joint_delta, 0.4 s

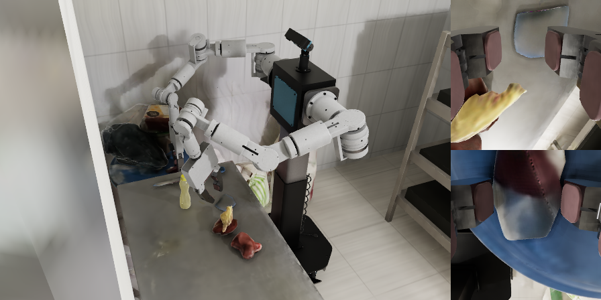R joints -2 71 -24 -56 103 69 35, 543 -332 -144, -1 -1 -100, -4 -100 1, 66. L joints -162 -94 125 -53 -60 124 11, 509 226 102, -31 -19 -93, -78 -50 36, 53. Camera 909 1477 1232, -28 -78 -56, -94 34 0

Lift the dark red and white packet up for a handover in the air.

R497496506496493502332499 L502499500500500498503499
